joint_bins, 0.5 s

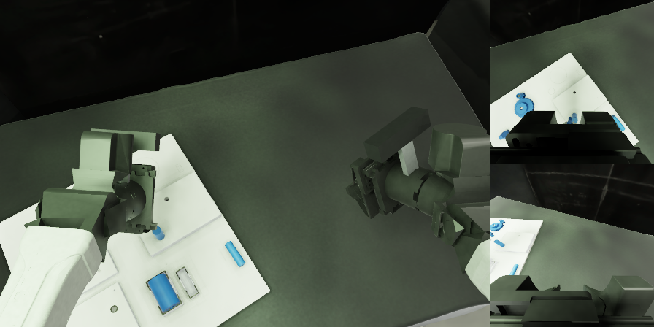R joints -13 73 49 -21 -25 -23, 331 -268 134, 72 27 -64, 35 -94 0, 48. L joints -21 106 85 -42 0 0, 388 99 108, 43 -16 -89, -36 -93 0, 10. Camera 140 -7 754, 41 -12 -90, -29 -96 0

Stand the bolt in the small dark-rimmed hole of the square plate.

128 128 128 128 128 128 164 136 75 66 150 125 127 0
